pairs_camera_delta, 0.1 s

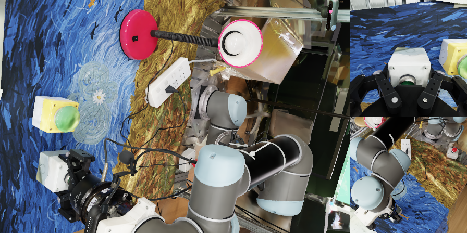R -256 126 662, -71 -24 66, 21 -97 -12, 71. Camera 623, 79 24 -56

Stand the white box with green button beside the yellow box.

position x=-31 y=-10 z=+6 rotation rx=+0.5 ry=+0.1 rz=-0.4 grip=-40
